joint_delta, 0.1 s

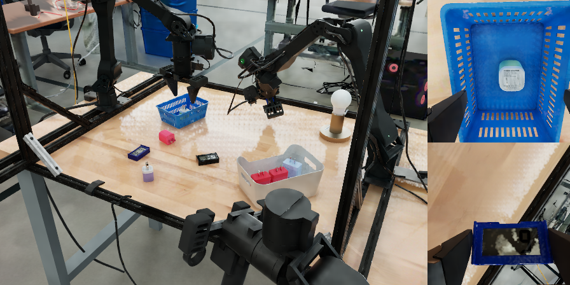R joints -16 118 73 -17 35 -65, 236 -53 67, 67 20 -71, 52 55 65, 61. L joints 19 94 62 -57 -1 -57, 81 191 86, 2 0 -100, -26 -96 0, 79. Camera -984 -504 647, 76 41 -50, 48 -88 0

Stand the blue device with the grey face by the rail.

R488505492487515364486 L500500500500500500501
